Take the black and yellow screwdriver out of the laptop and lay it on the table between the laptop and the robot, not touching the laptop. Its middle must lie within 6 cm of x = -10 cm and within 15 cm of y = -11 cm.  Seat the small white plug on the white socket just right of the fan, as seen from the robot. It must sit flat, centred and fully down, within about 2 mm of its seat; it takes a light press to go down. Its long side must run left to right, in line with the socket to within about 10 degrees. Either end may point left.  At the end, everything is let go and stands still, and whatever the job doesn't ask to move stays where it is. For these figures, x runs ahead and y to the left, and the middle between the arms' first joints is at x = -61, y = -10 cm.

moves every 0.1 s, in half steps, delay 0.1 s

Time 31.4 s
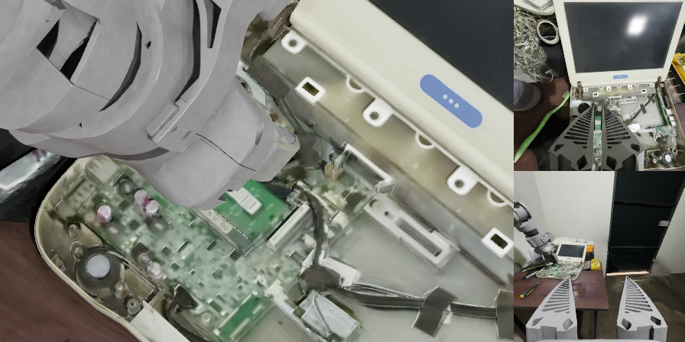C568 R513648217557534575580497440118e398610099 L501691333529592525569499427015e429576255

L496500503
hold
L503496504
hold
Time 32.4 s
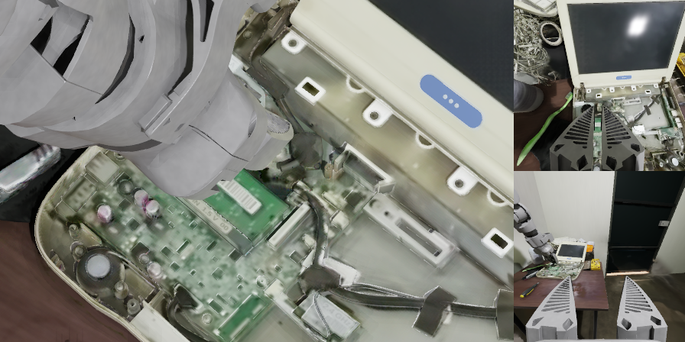C568 R513648217557534575580497440118e398610099 L500693335529592527569500427015e429577255

L499508494
L500504498
hold
hold
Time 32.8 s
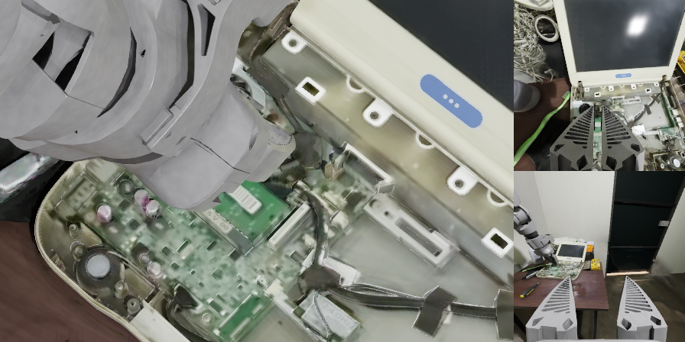C568 R513648217557534575580497440118e398610099 L501694335529592526568499427015e429578255

L498504498
L497506496
L497506496
L497506496
L498504498
L498504498
L498504498
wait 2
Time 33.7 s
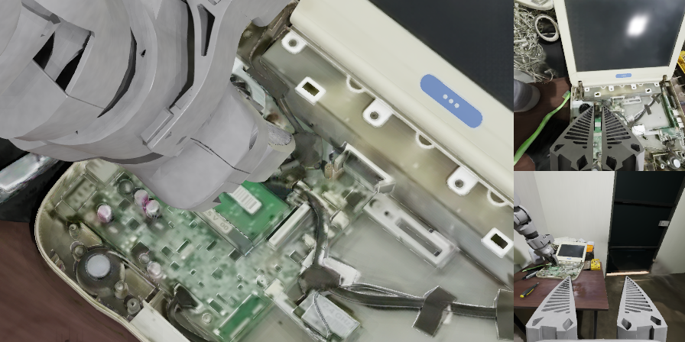C568 R513648217557534575580497440118e398610099 L500694334529592526569499427015e429578255

hold
L500500498
L500502498
hold
L500502500
L500504500
L500504498
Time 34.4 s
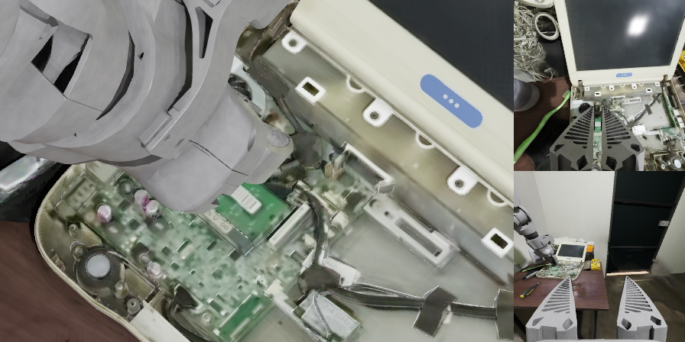C568 R513648217557534575580497440118e398610099 L500694334529592526569499427015e429578255

L500506498
L500506500
L498506498
L498506498
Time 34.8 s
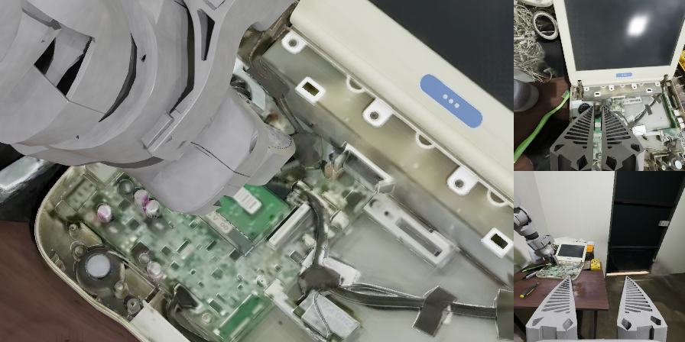C568 R513648217557534575580497440118e398610099 L500695334529592526569499427015e429579255

L498506500
L498506500
L498506498
L498506498
L500506498
L498506498
L498506498
L498506500
L498506500
L498506498
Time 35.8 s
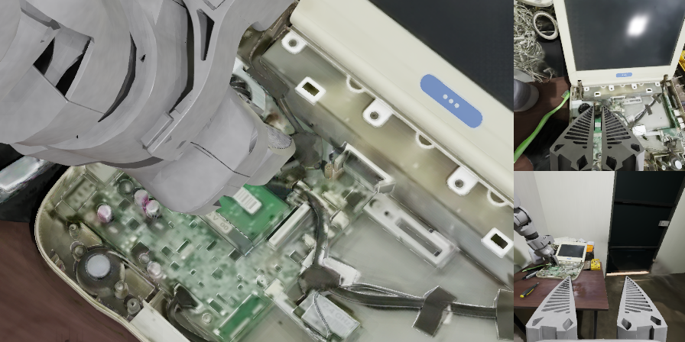C568 R513648217557534575580497440118e398610099 L500695334529592526569499427015e429579255

L498506498
L500506498
L498506498
L498506498
L500504498
L500502498
